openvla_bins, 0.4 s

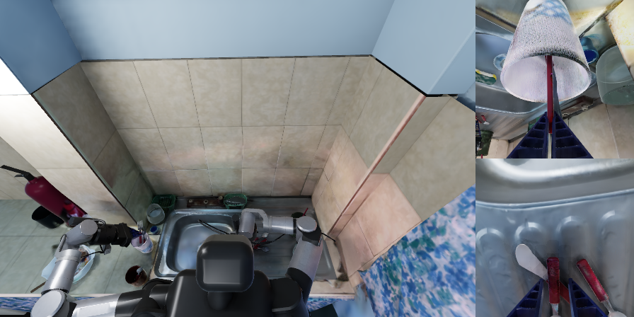R 70 492 1113, 2 70 71, 12 -71 69, 27. L -506 392 1018, 42 36 83, -60 -58 55, 6. Camera 1156, -2 -70 -71

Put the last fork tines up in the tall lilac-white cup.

129 134 134 129 127 127 0 127 154 154 127 128 129 47
